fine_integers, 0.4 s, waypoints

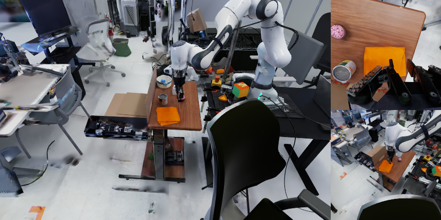R 559 242 162, -5 1 -100, -26 97 2, 33. Camera 545 1175 827, 8 -77 -63, -99 -11 0
55875,24170,16179,3990,-30659,-210,3331

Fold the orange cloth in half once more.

58929,28480,9684,5259,-30798,9,2836
